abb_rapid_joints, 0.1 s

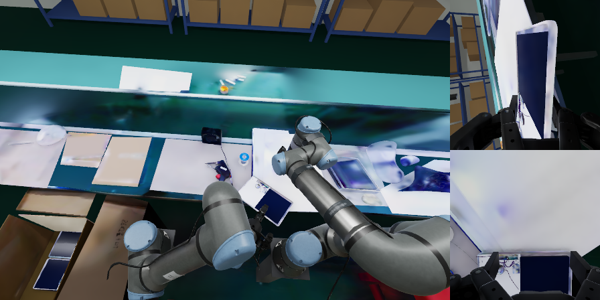R joints -67 -74 -127 -69 90 57, 369 -295 171, 0 0 -100, -57 -82 0, 87. L joints -161 -135 -135 60 127 72, 193 -190 56, 79 -47 -41, -33 23 -91, 42. Camera -186 -10 1079, 57 2 -82, 7 -100 2
T_ROB_R: MoveAbsJ [-67.5,-73.7,-127.4,-68.9,90.0,56.5], vmax, fine, tool0;
T_ROB_R: g_MoveTo 87.5;
T_ROB_L: MoveAbsJ [-161.4,-135.3,-135.4,60.2,126.7,71.5], vmax, fine, tool0;
T_ROB_L: g_MoveTo 42.1;

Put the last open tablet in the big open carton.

T_ROB_R: g_MoveTo 87.6;
T_ROB_L: MoveAbsJ [-161.4,-132.3,-135.9,57.7,126.7,71.5], vmax, fine, tool0;
T_ROB_L: g_MoveTo 25.4;
